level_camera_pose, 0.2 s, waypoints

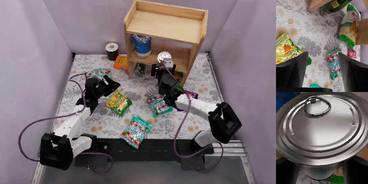R 127 677 579, 3 -7 100, 100 0 -3, 70. L -153 775 504, 38 42 82, 70 -71 4, 60. Camera 951, -1 86 51, 100 2 0
R532669395503493600600500497070 L462694376538542582570429504060

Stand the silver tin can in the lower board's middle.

R532668405504491600600499496030 L460701370544548576562423513060
